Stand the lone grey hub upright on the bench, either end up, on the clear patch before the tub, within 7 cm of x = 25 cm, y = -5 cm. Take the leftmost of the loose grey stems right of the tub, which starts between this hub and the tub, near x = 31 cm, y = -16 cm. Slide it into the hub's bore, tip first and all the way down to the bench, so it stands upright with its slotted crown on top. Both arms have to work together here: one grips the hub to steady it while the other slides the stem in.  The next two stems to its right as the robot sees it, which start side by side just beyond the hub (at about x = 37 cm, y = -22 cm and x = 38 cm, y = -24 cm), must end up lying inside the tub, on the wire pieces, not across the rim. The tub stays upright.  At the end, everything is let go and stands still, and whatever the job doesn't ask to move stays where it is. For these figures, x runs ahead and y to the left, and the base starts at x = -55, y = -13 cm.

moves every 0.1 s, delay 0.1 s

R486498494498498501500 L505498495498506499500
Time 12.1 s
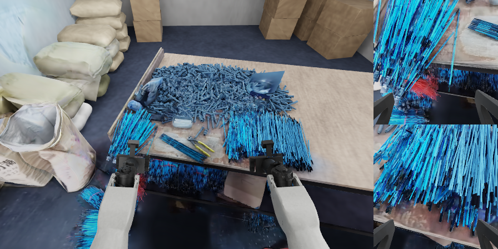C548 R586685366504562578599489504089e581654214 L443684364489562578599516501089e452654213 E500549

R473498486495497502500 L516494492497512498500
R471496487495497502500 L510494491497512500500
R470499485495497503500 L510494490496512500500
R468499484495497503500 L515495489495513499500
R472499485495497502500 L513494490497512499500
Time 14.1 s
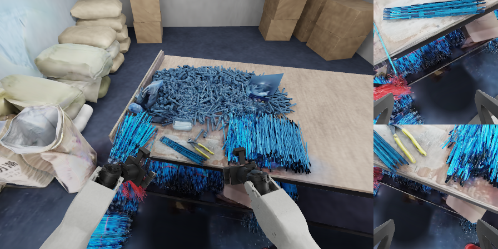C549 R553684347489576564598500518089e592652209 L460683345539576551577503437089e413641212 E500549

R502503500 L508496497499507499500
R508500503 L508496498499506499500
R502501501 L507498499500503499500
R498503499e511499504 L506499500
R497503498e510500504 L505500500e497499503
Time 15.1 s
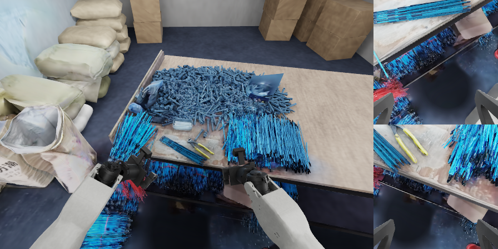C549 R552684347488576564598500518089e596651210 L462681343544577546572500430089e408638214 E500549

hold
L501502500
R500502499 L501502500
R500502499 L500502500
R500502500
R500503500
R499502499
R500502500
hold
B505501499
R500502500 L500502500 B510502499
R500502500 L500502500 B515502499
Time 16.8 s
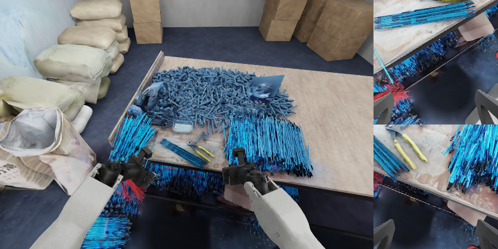C549 R548685350490576564599500516089e589652212 L458682348546577545570500429089e401639220 E500549

B520504500
B520504500
B520504500
B519504500
R500502500 B519504500
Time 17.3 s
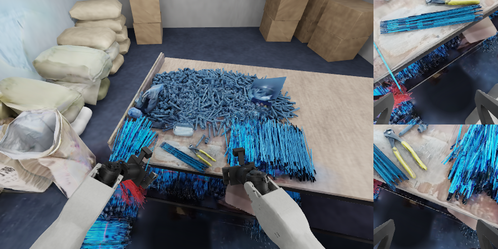C548 R550683352489576564598500518089e593650215 L460680349545577546571500430089e404636220 E500549

B519504500
B519504500
B520504500
B520504500
B520504500
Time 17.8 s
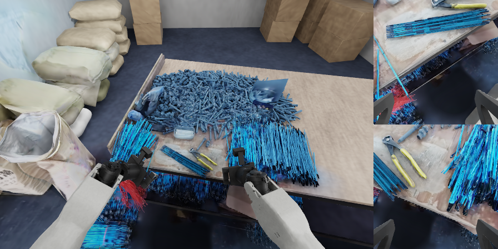C548 R549688348488576564598500518089e594654212 L460685345545577546572500430089e405641216 E500549

B519504500
B519504500
B519504500
B519504500
B520504500
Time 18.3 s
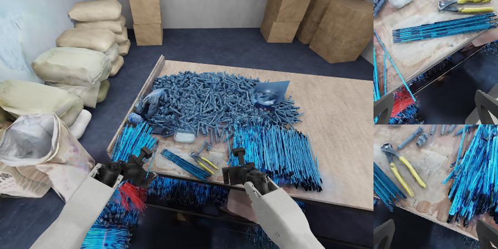C549 R548684348488576564598500519089e594651213 L459681344544577547572500431089e405638215 E500549

B520504500
B520504500
B519504500
B519504500
B519504500
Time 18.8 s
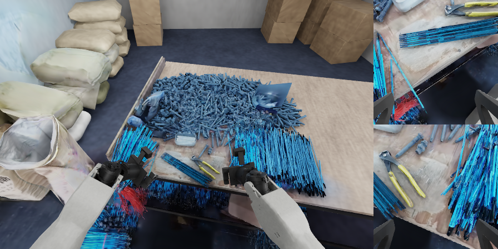C548 R550684348489576564598500517089e593650212 L461680346545577546571500430089e405637217 E500549

B519504500
L501502499 B520504500
B520504500
L500502500 B520504500
L500502500 B520504500
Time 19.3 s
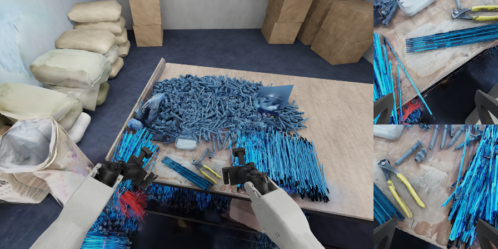C548 R548685351488576564598500518089e592652214 L458682348545577546572500430089e403639218 E500549

B519504500
L500502500 B519504500
B519504500
L500502500 B519504500
L500502500 B519504500
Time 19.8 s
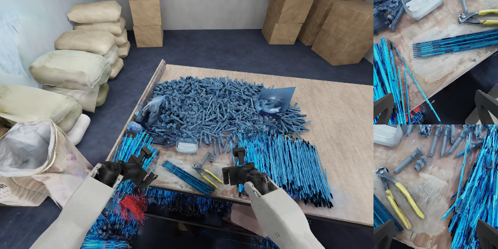C548 R549684349489576564598500518089e593651212 L460681346545577546571500430089e404638217 E500549

B519504500
L500502500 B520504500
B520504500
B520504500
B520504500
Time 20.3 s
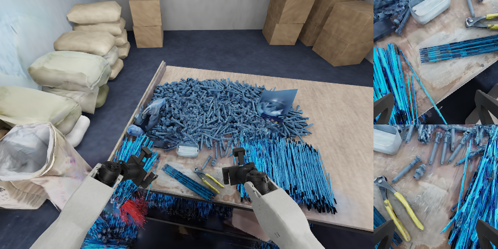C548 R549686348489576564598500518089e592653211 L459683345545577546571500430089e403639216 E500549

B519504500
B519504500
B519504500
B519504500
B519504500
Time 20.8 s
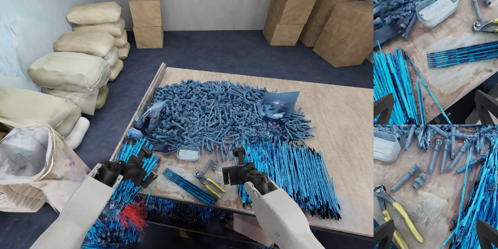C548 R547681349488576564598500518089e592648213 L458678346545577546572500430089e403635217 E500549

B520504500
B520504500
B520504500
B520504500
B519504500
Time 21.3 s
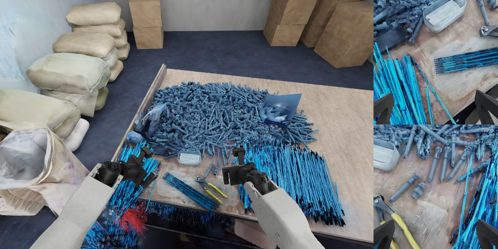C548 R548683351489576564598500518089e592650215 L458680348545577546572500430089e403637219 E500549

B519504500
B519504500
B519504500
B519504500
B519504500
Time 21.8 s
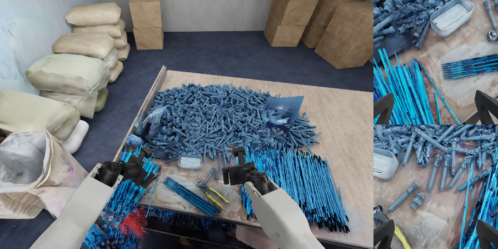C549 R548685348489576564598500518089e592652212 L459682346545577546571500430089e403638217 E500549

B520504500
B520504500
B515503500
B510502500
B505502500
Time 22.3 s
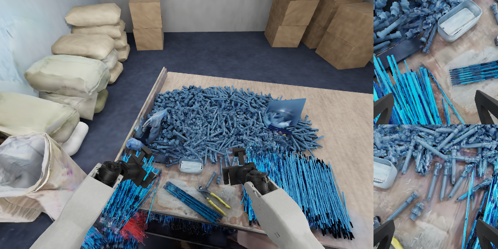C548 R549686351489576564598500518089e593653214 L459682349545577546571500430089e404639219 E500549

R500502499 L500502499
R500502499 L500502499
L500502500
R496514507500505501460
R491526514500511501460 L500502500
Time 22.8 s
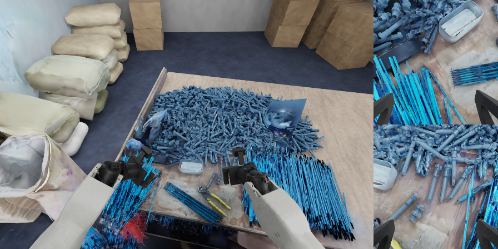C548 R550687352490576564599499515075e590653215 L459682348545577546571500430089e404639219 E500549

R488528513499510501460 L499502499
R480524513499509502468e474505514 L500502500
R487523515500510501484e480504516
R495523516500509500495
R499513510500506500500
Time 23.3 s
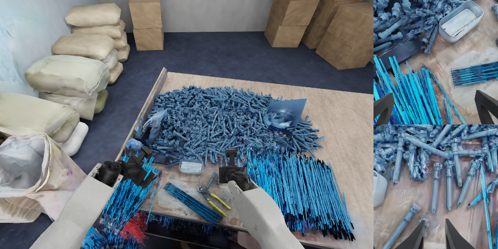C548 R545699357500577564600500499022e580655219 L459682348545577546571500430089e404639219 E500549

R494510508 L500502499
R497511509500502500500
R500513510e503500513
R498510508e506500511
R498507507501500500500
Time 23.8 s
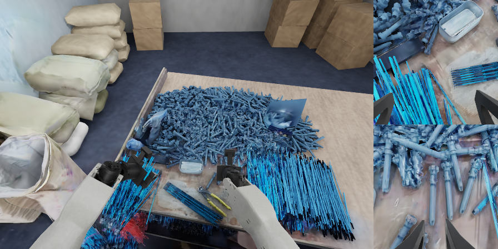C548 R543705361503577564600501494022e576655223 L459682348545577546571500430089e404639219 E500549

R503507506
R504508505500502500500
R502508506
R501507506e504500508
R500504504e505500507
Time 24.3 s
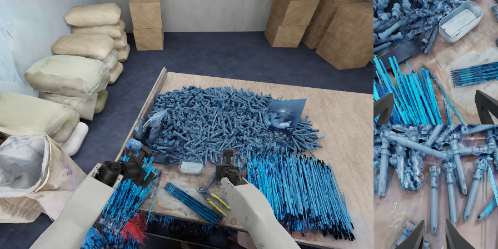C548 R544708364504577564600501493022e577654226 L460682348545577546571501430089e404639219 E500549

R500501502
R503501501
R504502501
R503502500
R501502500
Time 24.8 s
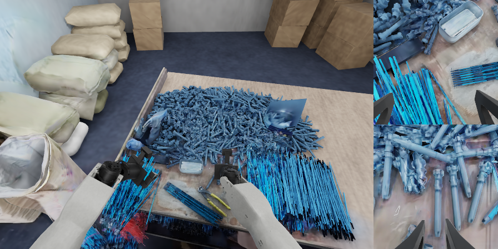C548 R543708365504576564600501493022e577654228 L460682348545577546571501430089e404639219 E500549

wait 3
R500502500
hold
hold
R500502500
hold
hold
R500509506
R501516511
R501513510
R500508511
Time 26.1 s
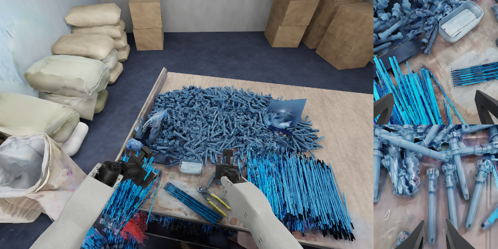C548 R545712366505577564600500492022e577654230 L460682348545577546571501430089e404639219 E500549

R498508510
R499510509
R498508507
R496505505
R495504504
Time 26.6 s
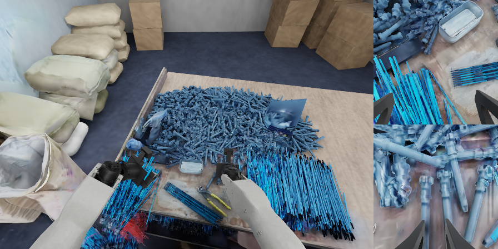C548 R547716371505577564600500492022e577653235 L460682348545577546571501430089e404639219 E500549

R495505505
R496507505
R496509504
R496509502
R496507500
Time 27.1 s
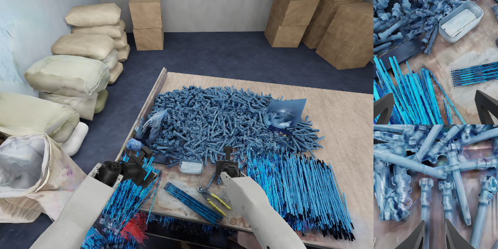C548 R547716374505575565600501491022e577652237 L460682348545577546571501430089e404639219 E500549

R496507497
R497506496
R497506496
R497506497
R497506497
R497505497
R497505497
R497505497
R498505497
R498505497
R498505497
R498505497
R498505497
R498505497
R498505497
R497496494 L500502500
R497488491
R495487490
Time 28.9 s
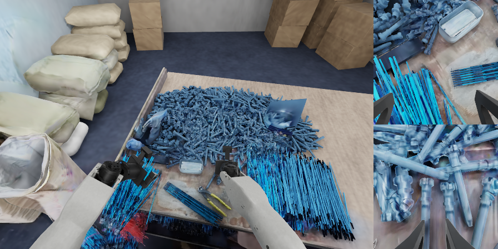C549 R546716372504576564600500493022e577652236 L460682347545577546571501430089e405639218 E500549

R497486496
R496486500
R497488503
R499492507
R503495510
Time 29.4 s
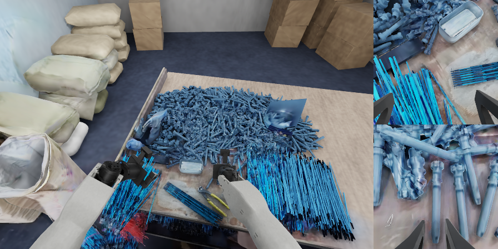C549 R543714367503578563600501494022e577653232 L460682347545577546571501430089e405639218 E500549

R504497512
R504497514
R502496514
R502493511
R502492509
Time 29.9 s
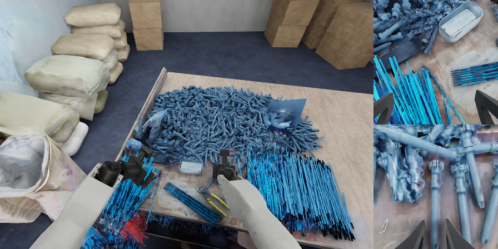C549 R543717368504578562600501493022e576653234 L460682347545577546571501430089e405639218 E500549

R503491508
R502491508
R503491508
R503491508
R503493507
R502496505
R501499502
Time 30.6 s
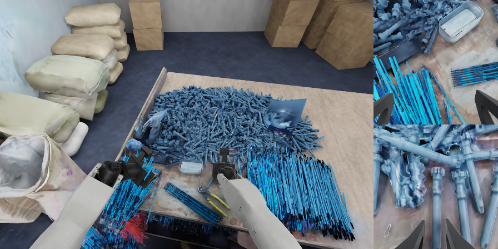C549 R543715370504577564600501493022e576653234 L460682347545577546571501430089e405639218 E500549

hold
hold
R501502500
R501502500
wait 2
R500502500
hold
R500502500
R500505501
R501507503
R501508504
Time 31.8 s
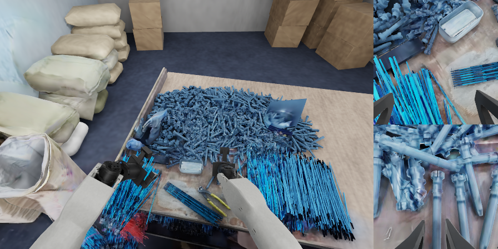C549 R543715371504577564600501493022e576653235 L460682347545577546571501430089e405639218 E500549

R500507505
R500507506
R498506505
R497504502
R496502501
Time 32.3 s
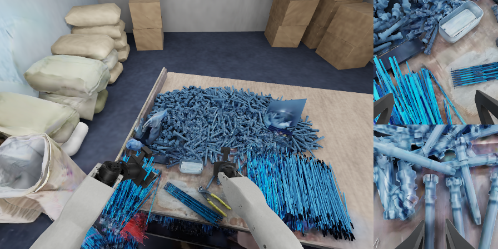C549 R545718373505576564600500492022e576652237 L460682347545577546571501430089e405639218 E500549

R496502500
R497502500
R498502500
R498502500
R499502500
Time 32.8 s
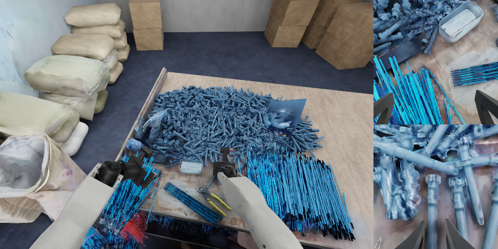C549 R544718373505577564600500492022e576652237 L460682347545577546571501430089e404638219 E500549

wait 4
R500502500
hold
hold
hold
R500502500500500499477 L503502499500507503500
R500502500500500499477 L506503498500514505500
R500487498500500499491 L505501501501517507500
R500473496500500500492 L500498506502515508500
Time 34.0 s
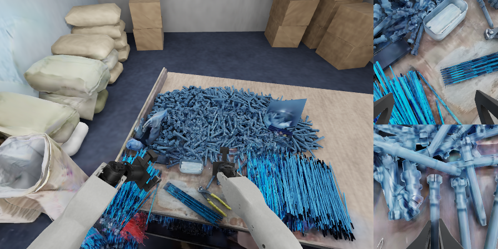C549 R544717373505577564600500493009e576652237 L465684344548579538561501421089e401636221 E500549

R494466496501496500492 L500497506502515507500
R492470496500493499492 L502497504501515506500
R493483496500488497492 L504500501501516507500
R493493498500483497492 L504501502501516507500
R496499500500481496492 L504499504502516507500
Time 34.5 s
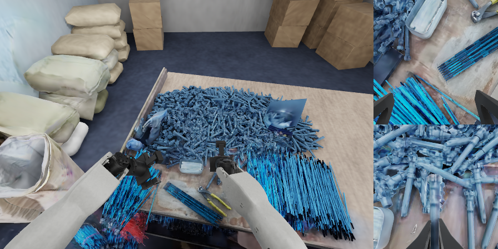C549 R536704371495576565600500507009e580652237 L467684344548584526536508407089e395629232 E500549

R501497503501482495492 L503498505502515506500
R499494507502483495492e540487523 L504498504501515506500
R495494506502483495492e538485525 L504500503501516507500
R494495506502482496492 L505500503501516507500
R496495507502482496492 L505498504502516506500
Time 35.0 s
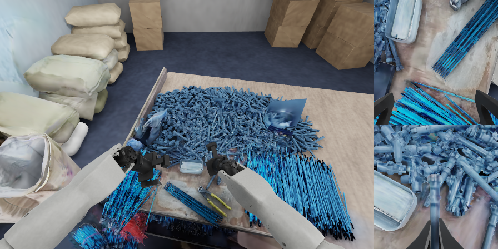C549 R527703369476577559590495543008e597646246 L471685343543590512504511401089e393624243 E500549

R496496507502482496492 L506498504502516506500
R496497507502483496492 L506499503501516506500
R494497506502483496492 L507500502501515506500
R493496506502482496492 L506500503501515506500
R492496507501482496492 L509500502501516506500
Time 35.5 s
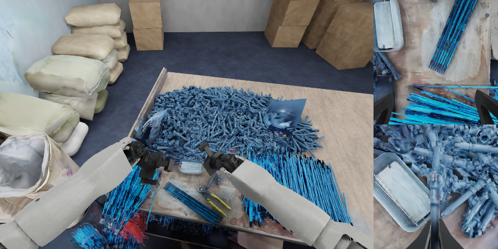C549 R520702369462577551573491568008e605639256 L472685342535594503478511403089e394621251 E500549

R494495509502483496492 L509500502501516506500
R493495510502483497492 L509499503501516505500
R492496507502482497492 L508499503501516505500
R493499507502482496492 L508500502501516506500
R493499507502482497492 L509501501501516506500
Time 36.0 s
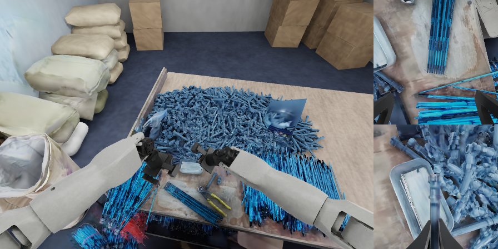C549 R513702369451579537545487588008e608631269 L475686342524597495451508413089e397620259 E500549

R493501508502484497492 L510501501501515505500
R494501507502487498492 L508500502500513505500
R493502504501489498492 L506500502500511504500
R492504502500490499492 L505500503501509503500
R494506502501491499492 L504500502501508503500
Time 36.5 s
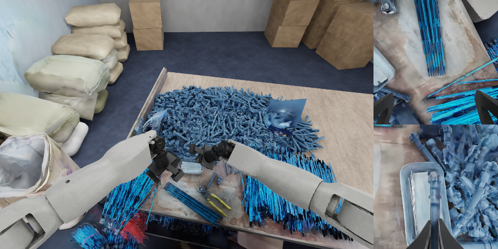C549 R510703370446581524521485597008e606625277 L478686341514599490432503427089e401619265 E500549

R495505503501491498492 L504501500500508503500
R495505502501491498492 L505501500500508503500
R496502503501495499492 L503501501501505502500e500494509
R498500503 L502501502e498494507
L500499503
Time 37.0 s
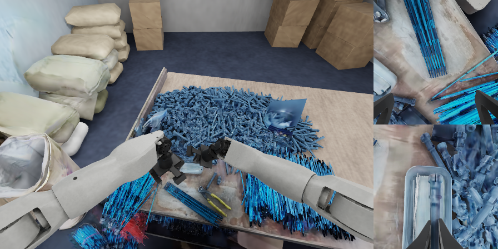C549 R507704370445582518508483598008e603623282 L481688340508599489422499437089e403618268 E500549

R501503500 L499499503
R501503500 L499500502
R501503500 L499500502
R500502499 L499500502
hold
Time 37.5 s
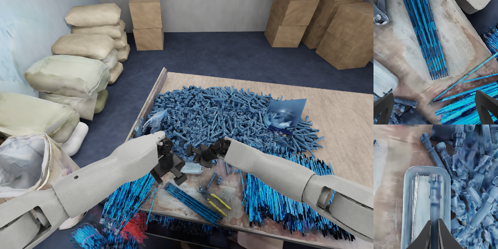C549 R508705371445582518508483598008e602623282 L481687341508599489423500437089e403617269 E500549

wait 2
L500502499
hold
L500502500
L500502500
L500502499
hold
R497508501 L500502500
R496513502500499500492 L500502500
R494514502
R492511501500498501492
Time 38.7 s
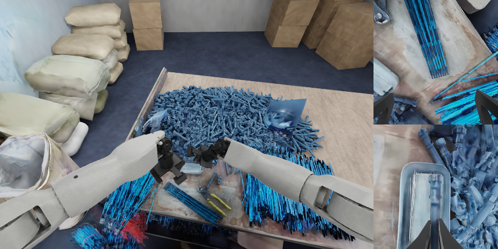C549 R508707371446582518507483598009e601623282 L481687341508599489423500436089e403617269 E500549

R494506501 L500502500
R497506500
R499508500
R499509500
R498510500
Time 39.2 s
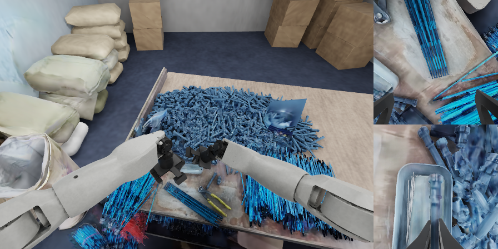C549 R506710372445581518506483598009e598624283 L481687341508599489423500436089e403617269 E500549

R497508499
R498506498
R498503499
R499502500
hold
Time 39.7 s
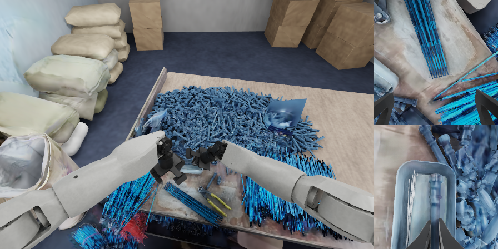C549 R506712372445582517506483598009e597624282 L481687341508599489423500436089e403617269 E500549

R498501500
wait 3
R501502500
R501502500
R501502500
hold
R501502500
R501502500500500500514
R501502500500500500507
R500502500500501500505
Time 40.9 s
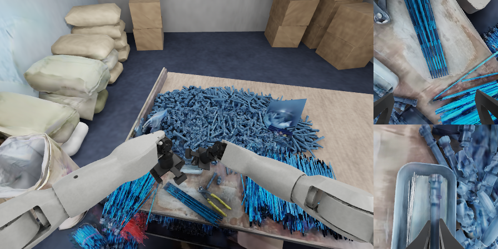C549 R506712372444581517506483598017e596624282 L481687341508599489423500436089e403617269 E500549

hold
R500502499
hold
R501487499
R503473499 L500502500
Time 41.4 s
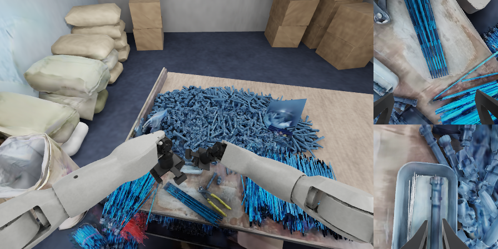C549 R505712371445581517506483598016e597624282 L481687341508599489423500436089e403617269 E500549

R510470498500505501500
R522475501500511501500
R530488499500516502500
R530501491499518502500
R528511484497519502500
